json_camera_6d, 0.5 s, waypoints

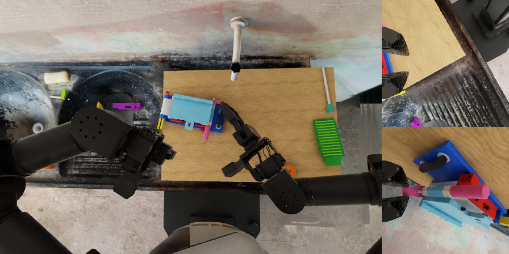R 115 -75 793, -44 -75 49, -56 -19 -80, 15. L -84 71 750, 10 10 99, -86 -50 14, 27. Camera 890, -9 -12 -99
{"right": {"position": [0.115, -0.075, 0.793], "rotation": [-0.698, 0.630, 0.340, -0.563, -0.190, -0.804], "gripper": 0.015}, "left": {"position": [-0.084, 0.071, 0.750], "rotation": [-0.504, 0.863, -0.038, -0.858, -0.496, 0.136], "gripper": 0.027}}

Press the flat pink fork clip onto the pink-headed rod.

{"right": {"position": [0.111, -0.075, 0.795], "rotation": [-0.708, 0.618, 0.342, -0.562, -0.200, -0.802], "gripper": 0.000}, "left": {"position": [-0.084, 0.070, 0.751], "rotation": [-0.509, 0.860, -0.044, -0.855, -0.499, 0.139], "gripper": 0.027}}
